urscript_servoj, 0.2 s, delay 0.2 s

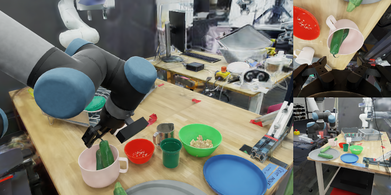R joints -221 -83 122 -97 -73 33, 376 -51 153, -19 55 -81, -97 -23 7, 85. Camera 180 -547 521, 55 72 -42, 77 -63 -5
servoj([-3.8529, -1.4440, 2.1241, -1.6921, -1.2725, 0.5696])
rq_move(0)

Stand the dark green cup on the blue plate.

servoj([-3.8425, -1.4344, 2.1081, -1.7158, -1.2871, 0.5669])
